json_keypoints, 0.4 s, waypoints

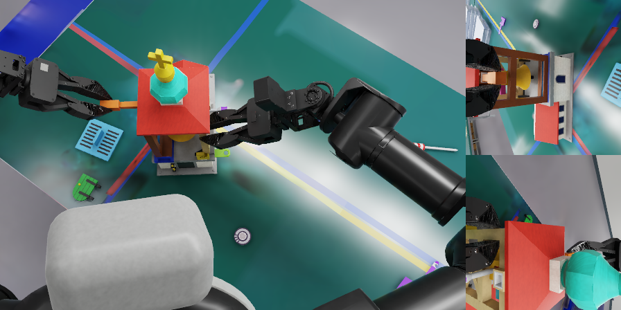R 389 -33 229, -8 86 -50, 100 9 0, 16. L 427 168 264, 6 -71 -71, 100 9 -1, 18. Camera 78 -111 1114, 29 2 -96, 6 -100 0
{"right": {"points": [398.6, -136.5, 288.2, 371.1, -34.4, 228.8, 407.0, -31.1, 228.7]}, "left": {"points": [419.3, 252.8, 348.4, 445.3, 169.8, 263.6, 407.8, 166.3, 264.0]}}

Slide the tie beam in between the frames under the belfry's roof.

{"right": {"points": [399.1, -136.4, 287.8, 379.0, -33.6, 228.5, 398.9, -31.6, 228.5]}, "left": {"points": [419.8, 244.6, 348.7, 437.1, 160.8, 264.0, 417.2, 158.9, 264.2]}}
